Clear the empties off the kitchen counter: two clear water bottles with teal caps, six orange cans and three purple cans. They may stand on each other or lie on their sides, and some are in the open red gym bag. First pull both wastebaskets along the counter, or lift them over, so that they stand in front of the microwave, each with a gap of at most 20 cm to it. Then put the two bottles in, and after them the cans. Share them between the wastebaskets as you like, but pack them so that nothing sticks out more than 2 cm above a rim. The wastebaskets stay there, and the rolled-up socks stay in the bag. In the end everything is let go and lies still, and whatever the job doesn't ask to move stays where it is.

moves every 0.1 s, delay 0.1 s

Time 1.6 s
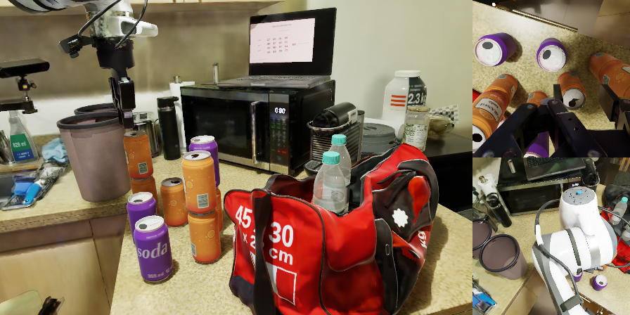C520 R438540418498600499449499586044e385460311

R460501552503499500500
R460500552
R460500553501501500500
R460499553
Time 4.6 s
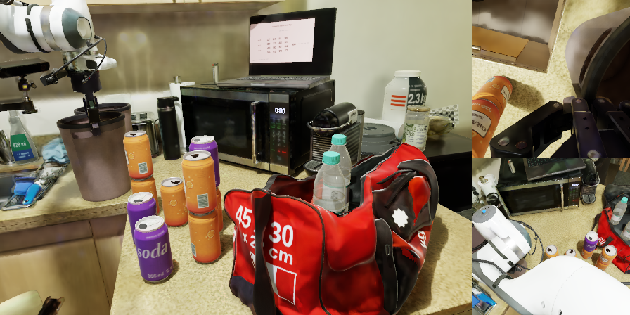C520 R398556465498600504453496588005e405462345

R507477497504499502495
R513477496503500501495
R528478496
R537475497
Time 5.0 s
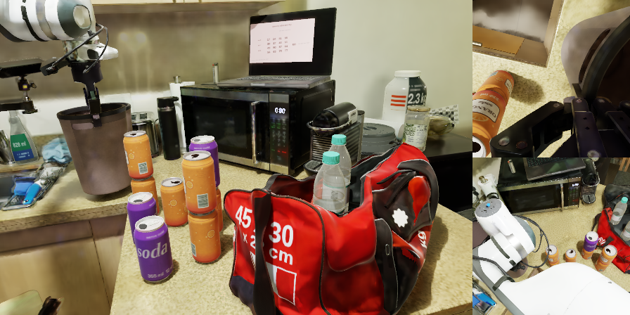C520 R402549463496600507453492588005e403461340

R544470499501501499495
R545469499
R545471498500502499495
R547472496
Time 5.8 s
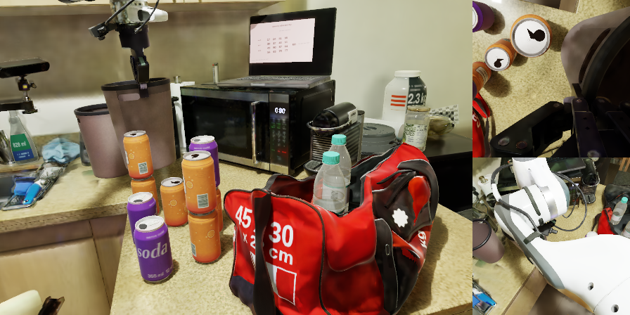C520 R444529458500600507456493590005e408461338

R550491486502501501495
R549495485
R549504486
R548511486501499501495
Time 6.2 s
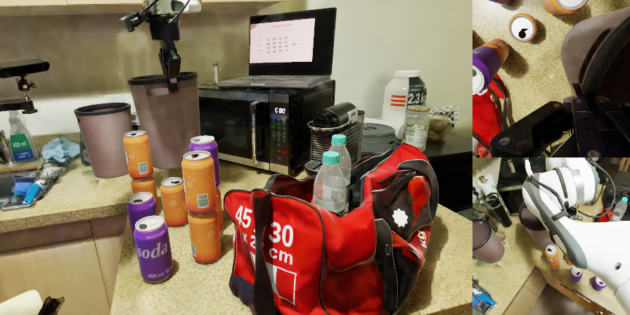C520 R462527452499600508457492590005e411461338

R546519489501498501495
R546523490
R542529492501497501495
R541531492500497501495
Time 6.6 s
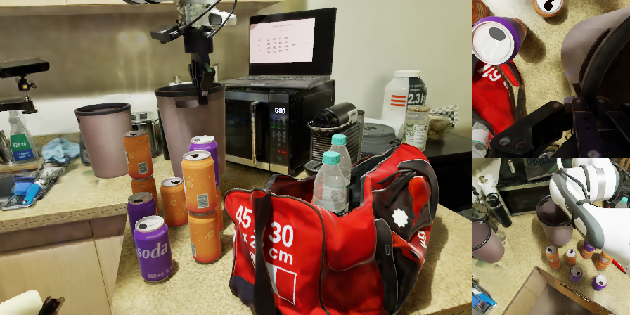C520 R483538446497600508455491589005e419463341

R537530492
R535526494501498500495
R523521497500498499495
R515519499
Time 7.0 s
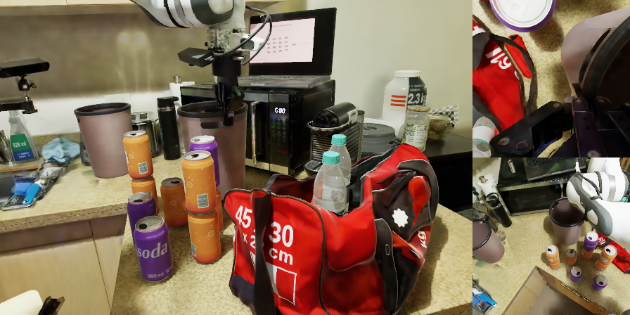C520 R495550442495600507453492588005e425465343

R506515502498500498495
R503513503497500497495
R501506502498500498535
R501503503500500499535
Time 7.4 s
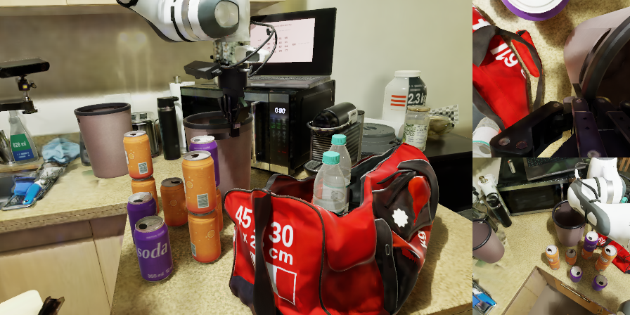C520 R498556442498600503452496588006e428467345

R502502501500500500532
R503499502501500499523
R501498502500500500514
R501499502500500500505
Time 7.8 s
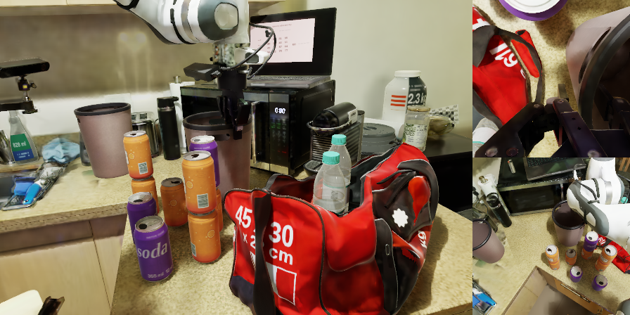C520 R498557442498600503452496588040e428467346

hold
hold
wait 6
R500488499
R501477499
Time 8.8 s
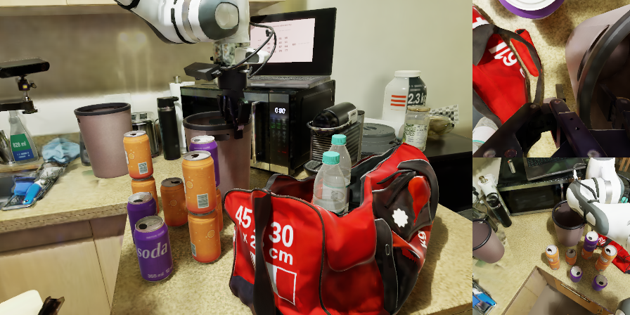C520 R498556442498600503452496588040e428467346

R500464498
R498461498
R492469504501498500500
R486479509502497500500
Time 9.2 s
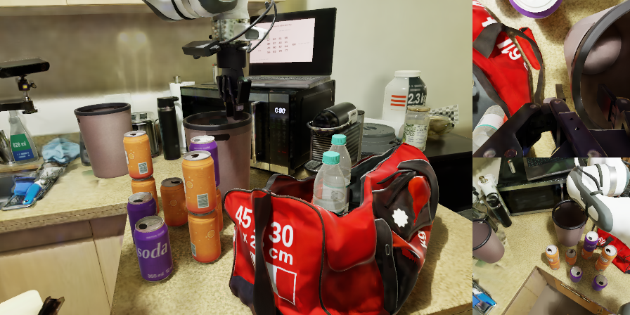C520 R498541443498600503451496587040e426466344

R472489519505494499500
R461491526507491498500
R449491532510489497500
R445492535511488497500
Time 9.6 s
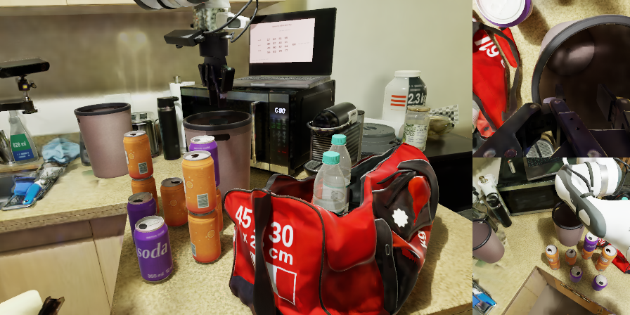C520 R485537451499599511443491581040e421464343

R446494537511488496500
R446496538510488495500
R446499539508488495500
R448500539507489495500
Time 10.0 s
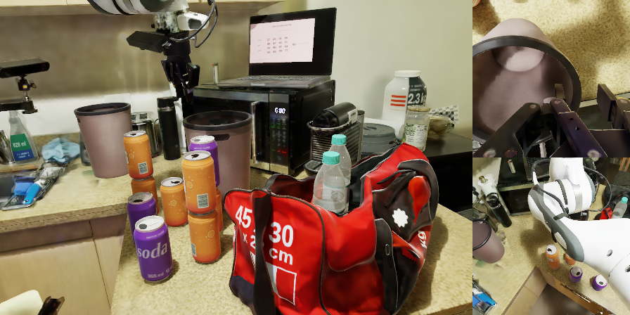C520 R459534469502596526427484566040e413462341

R450502540506490494500
R450504543506490493500
R450507544504490494500
R453506545504490494500
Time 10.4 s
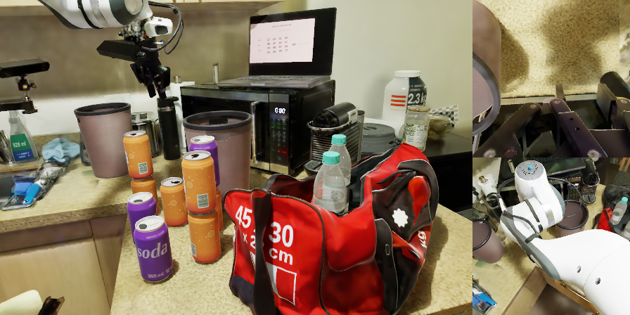C520 R439535483505594534417485554040e411463345

R454506546503491494500
R452507546502491494500
R451507546501491495500
R454507546500491496500
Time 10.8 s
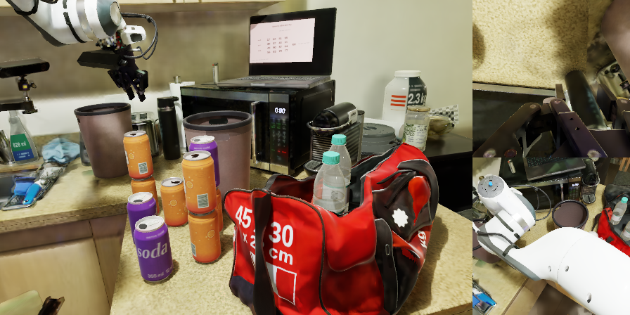C520 R415538504507592538408491539040e413470359

R461506541500492496500
R464505536500493496500
R475502526501495497500
R483501518500497498500
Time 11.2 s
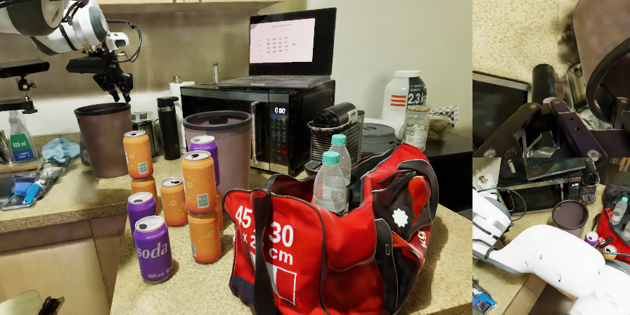C520 R401541517508591540405495529040e412478371

R495500507
R498500502
hold
hold
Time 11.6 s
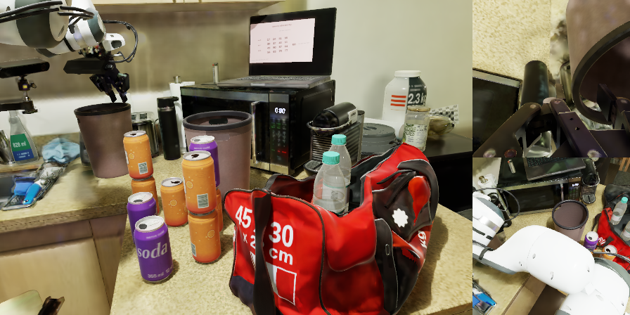C520 R398541520508591540404496528040e411482376

R500509507
R500518514
R500529519
R501531519
R502523513
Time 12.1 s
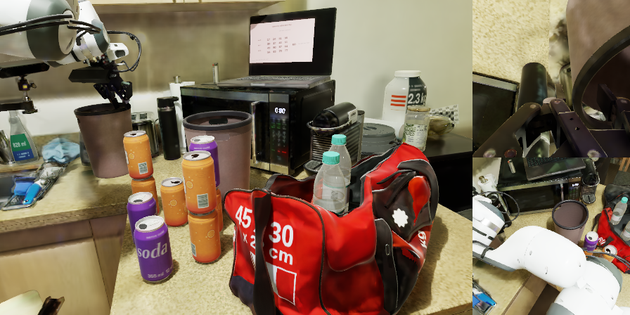C520 R398550525508592539404496528040e411486380

R501515509
R501506504501500500460
R500502502501500500460
R499500501500500500464
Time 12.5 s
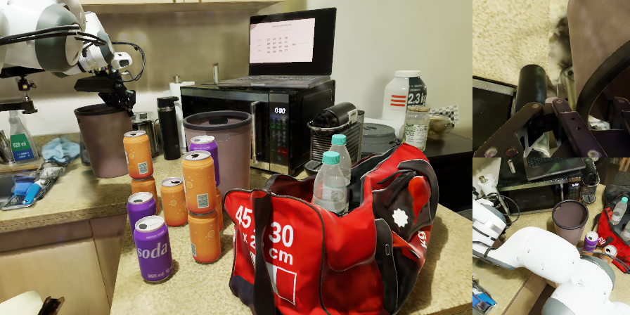C520 R399555528508591540404496528031e411490383

R499500500500500500473
R499500500500500500483
R500501500500500500493
R500501499500500500494
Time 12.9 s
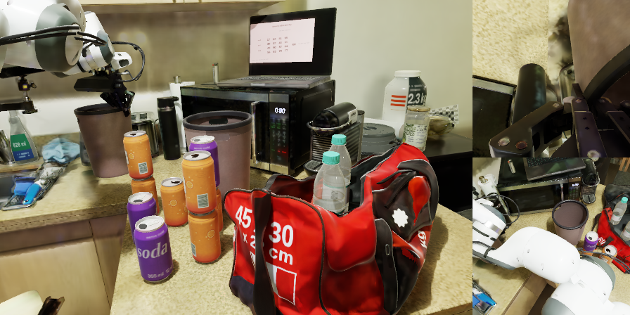C520 R398555528508591540404496528006e411490383

R500501499500500500495
R500493500501499502495
R500484500501499504495
R501482494501499504495
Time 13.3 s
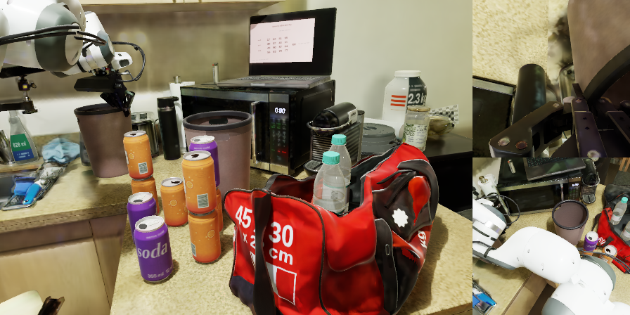C520 R399554528507591540404495528006e411489383

R502486487
R510493475501502501495
R518492469502505501495
R528488460502508500495
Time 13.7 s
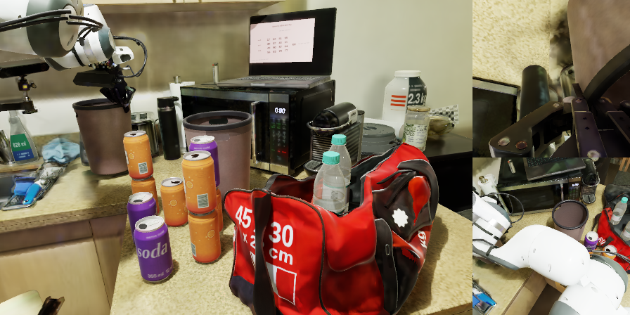C520 R402550522505591541405492529006e413483376

R528487457502510500495
R529487457503511500495
R532489457503511499495
R532490458502513500495
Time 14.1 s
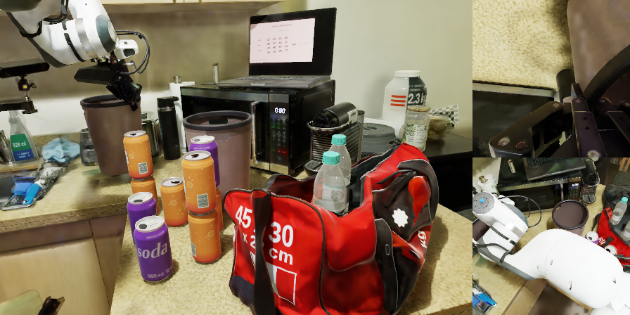C520 R418546503513590542411492545006e412469358

R531490458502515500495
R532492460502516501495
R534496460502517501495
R536504464500517501495
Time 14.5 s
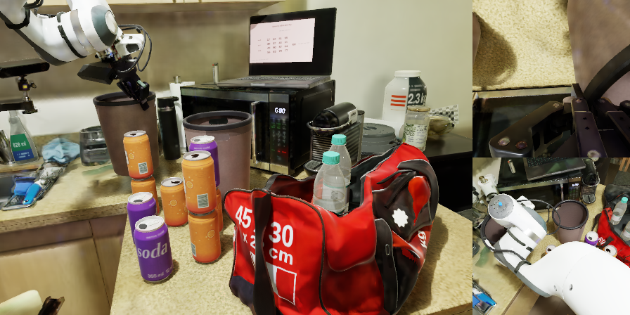C520 R430543488521590539423491563006e408463347

R538508468499517501495
R533511476498514501495
R529511480499512500495
R517512487499507499495
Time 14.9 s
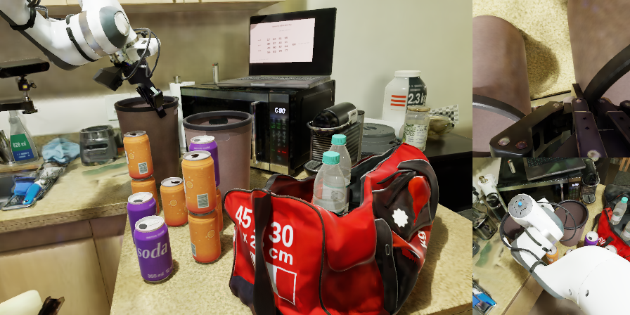C520 R446548475527591531439491579006e408461341

R509512492498504498495
R502512499498502498495
R501512502497501498495
R499507503498500499534
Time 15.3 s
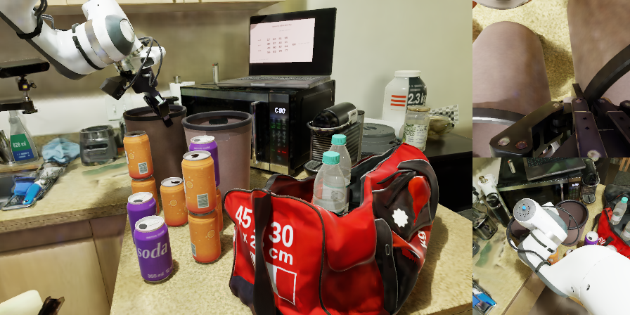C520 R450554472531591526444495583006e409462342

R500499503500500499534
R499499501500500500532
R499499501500500500522
R498499501500500500513
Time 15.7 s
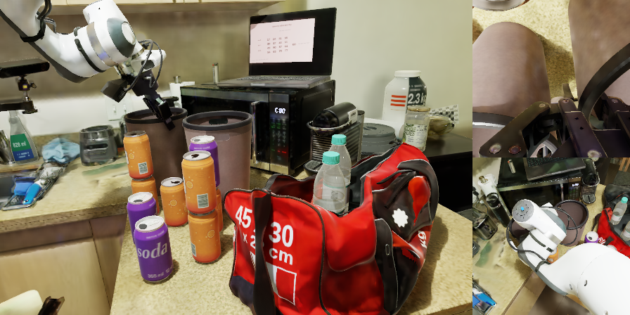C520 R450555472532591526444496583031e409462343

R499499501500500500505
hold
hold
hold
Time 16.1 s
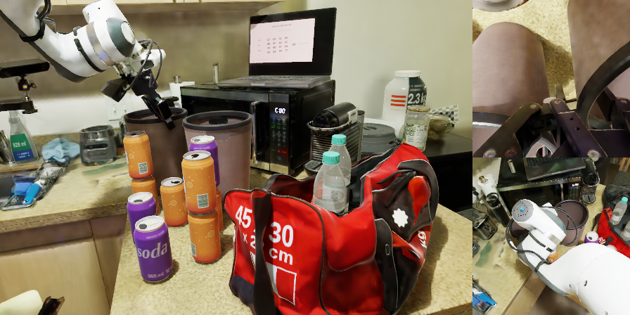C520 R450555472532591526444496583040e409462343

hold
R496490498
R492479495
R488467490500500500526
R487464487500500500526
R496472484500500500523
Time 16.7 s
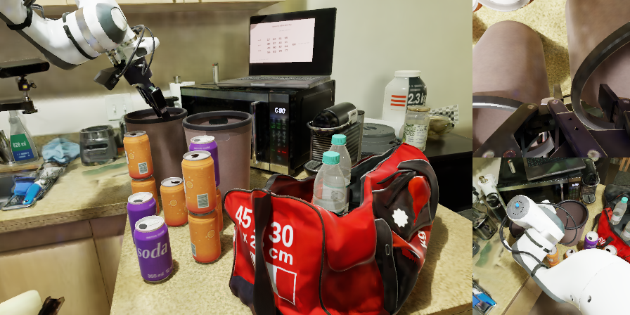C520 R447546470532591526444496583048e406461339

R504480482499499500513
R521491474499500502500
R531495469499501503500
R545499461497502505500
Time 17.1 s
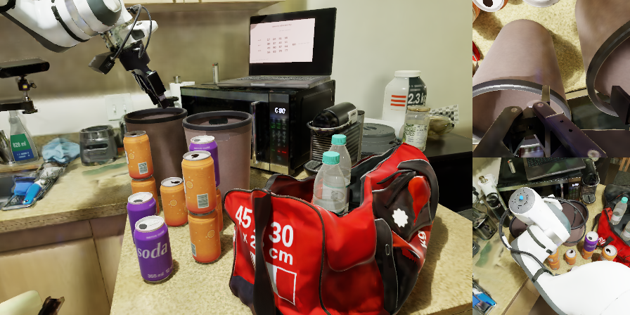C520 R451538462531592524445497583066e402459332

R549500460497502507500
R553502459496502508500
R553502461496502507500
R551503462495502507500
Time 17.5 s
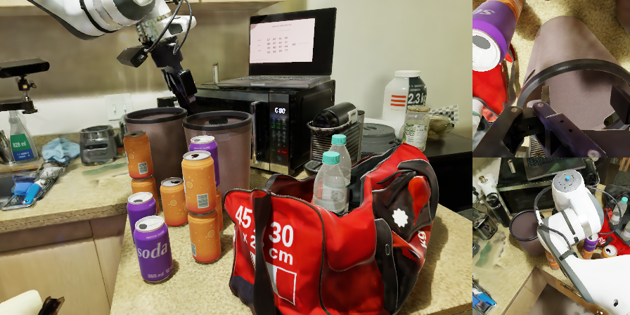C520 R473539445524595518449497586066e404459328

R553503463495501507500
R555504463495500506500
R554503464495500504500
R554504465495499503500
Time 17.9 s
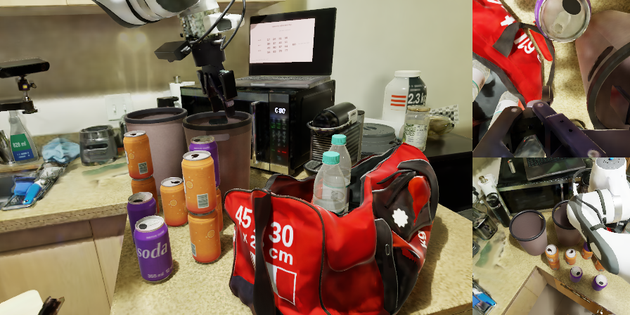C520 R496540429516598510450499587066e410459330

R555504464495498503500
R556505464495498503500
R555505465496499504500
R554506465498501506500
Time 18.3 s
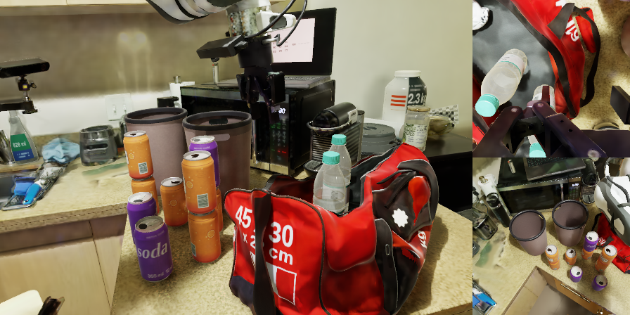C520 R519543414512599503449504586066e420462335

R555507463499502507500
R549507467500502506500
R541506473500501506500
R527503483500501505500
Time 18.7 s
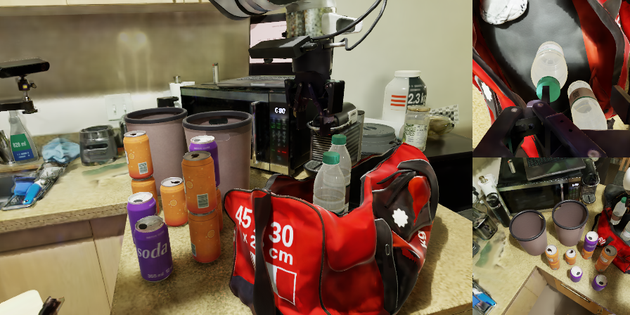C520 R542547398503600501451501587066e434468340

R520501487500501503500
R509500496
R502499500
hold
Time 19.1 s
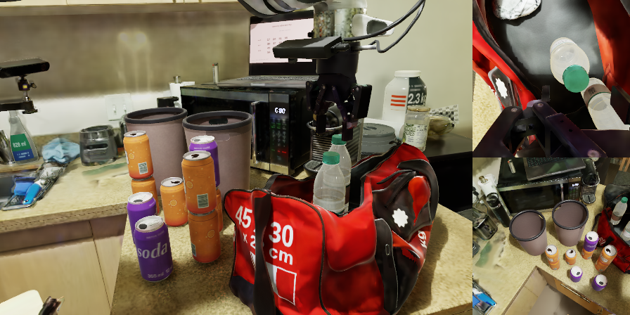C520 R547547395500600500452500588066e440471341

hold
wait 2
R500510500
R499519501
R500528501
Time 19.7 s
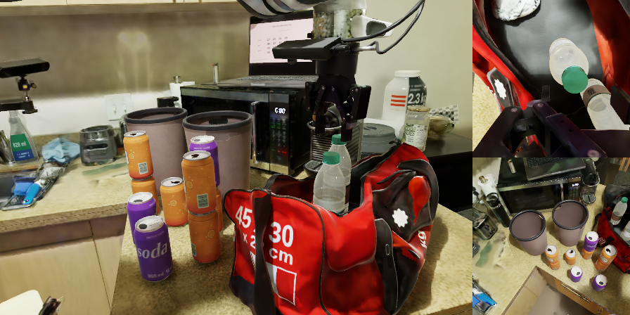C520 R547549395500600500452499588066e440471342

R501529501
R501522500
R501517500
R500507501500500500460
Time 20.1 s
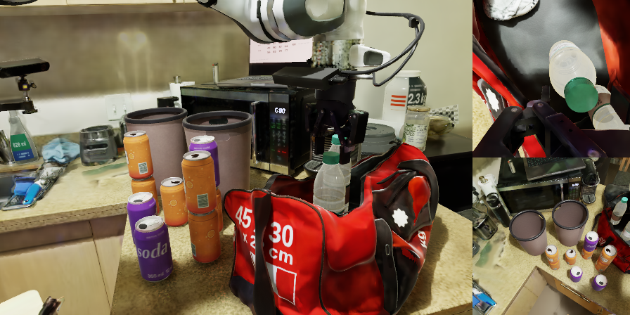C520 R547560395500600500452500588066e441472342

R500502501500500500460
R500500501500500500460
R500500500500500500460
R500500500500500500465
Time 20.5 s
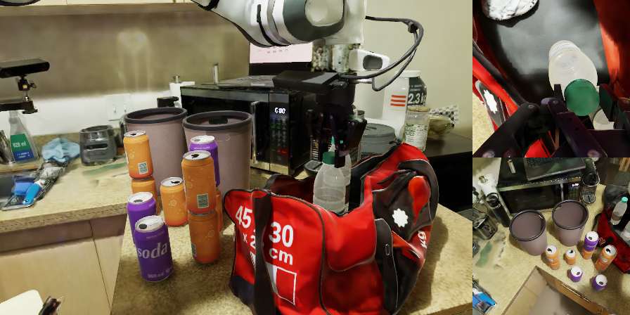C520 R547560396500600500452500588038e441472343

R500500500500500500474
R500500500500500500475
R500489500500500500475
R500478500
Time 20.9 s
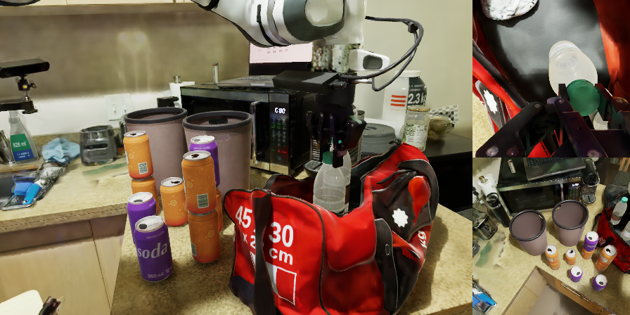C520 R547560396500600500452500588033e441472342

R499456500
R497445500
R494444504501501500490
R492452506
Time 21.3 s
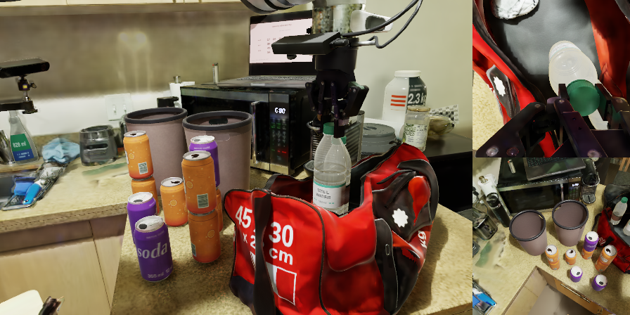C520 R547542396500600501452499588033e439471341

R482458515502500500490
R474458521502500499490
R464456527503501499490
R461457528503501499490
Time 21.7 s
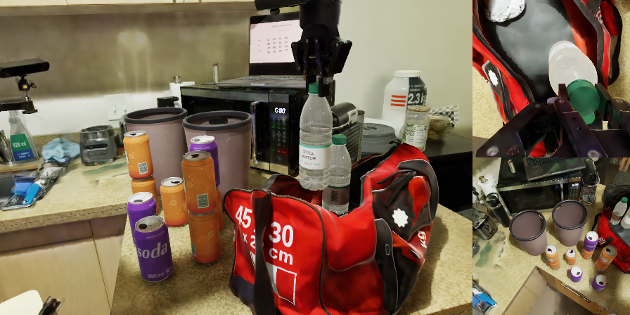C520 R538524403501600504453497588033e435468340

R460458530503501500490
R460458531502501499490
R458461532502501499490
R457463533502501499490
